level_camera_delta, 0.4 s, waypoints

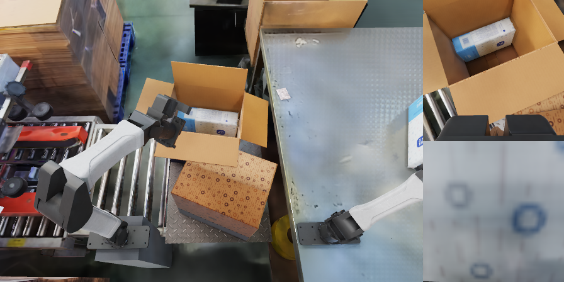R 768 810 296, 0 100 4, 93 1 -36, 74. L -133 776 414, 25 87 43, 87 0 -50, 0. Camera 1212, 0 88 48, 100 0 0

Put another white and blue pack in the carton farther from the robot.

R508499505501500497500 L500500500
